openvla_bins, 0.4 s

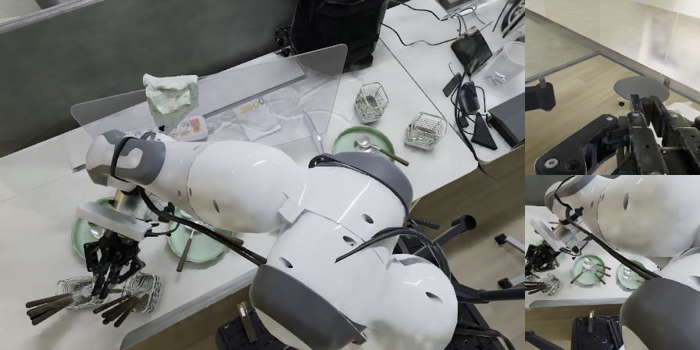R -334 240 686, -35 94 -7, -94 -34 9, 15. Camera 1039, 0 -38 -92

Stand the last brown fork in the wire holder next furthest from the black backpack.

128 128 128 127 129 129 0
